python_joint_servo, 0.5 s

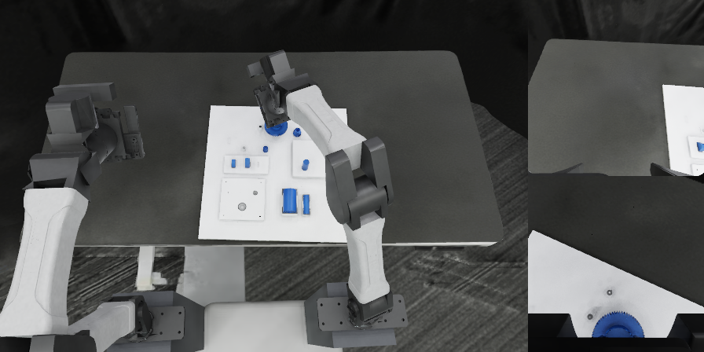R joints 20 126 105 -40 1 -1, 476 -84 61, 46 15 -87, 34 -94 2, 30. L joints 0 73 72 -41 0 -1, 339 249 225, 74 0 -67, 1 -100 1, 74. Camera -39 -22 909, 39 -2 -92, -5 -100 1
right.servo_j([0.346, 2.200, 1.825, -0.693, 0.011, -0.014])
right.gripper.move(0.030)
left.servo_j([-0.002, 1.271, 1.250, -0.714, -0.005, -0.015])
left.gripper.move(0.074)

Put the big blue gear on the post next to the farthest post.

right.servo_j([0.387, 2.208, 1.842, -0.638, 0.009, -0.014])
right.gripper.move(0.000)
